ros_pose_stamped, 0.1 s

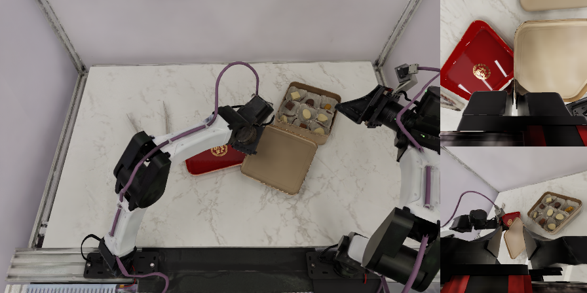R 339 -294 277, 76 62 -18, 40 -67 -63, 50. L 324 -54 82, 38 -25 -89, -46 -89 5, 2. Camera -169 7 955, 50 3 -86, 0 -100 -3
right_pose: {position: {x: 0.3391, y: -0.2937, z: 0.2767}, orientation: {x: -0.769, y: 0.002, z: -0.494, w: 0.406}}
right_gripper: {position: 0.0500}
left_pose: {position: {x: 0.3245, y: -0.0539, z: 0.0817}, orientation: {x: 0.945, y: -0.225, z: 0.222, w: 0.079}}
left_gripper: {position: 0.0018}

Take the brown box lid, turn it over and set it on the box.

right_pose: {position: {x: 0.3389, y: -0.2935, z: 0.2769}, orientation: {x: -0.769, y: 0.002, z: -0.494, w: 0.406}}
right_gripper: {position: 0.0499}
left_pose: {position: {x: 0.3643, y: -0.0570, z: 0.1374}, orientation: {x: 0.904, y: -0.232, z: 0.316, w: 0.172}}
left_gripper: {position: 0.0000}
